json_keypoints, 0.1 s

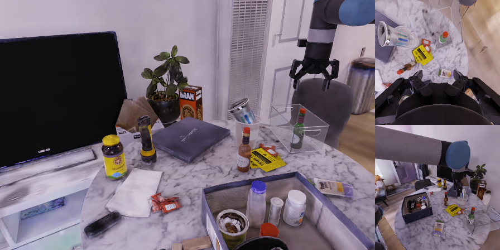R 560 -246 314, 0 0 -100, -78 -63 0, 85. Camera 265 604 582, 66 -60 -44, -69 -73 -3
{"arm": {"points": [559.8, -246.6, 434.4, 600.6, -213.4, 314.5, 519.1, -279.5, 314.3]}}

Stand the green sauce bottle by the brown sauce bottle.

{"arm": {"points": [602.0, -330.8, 375.4, 643.6, -299.8, 255.1, 559.3, -362.4, 255.7]}}
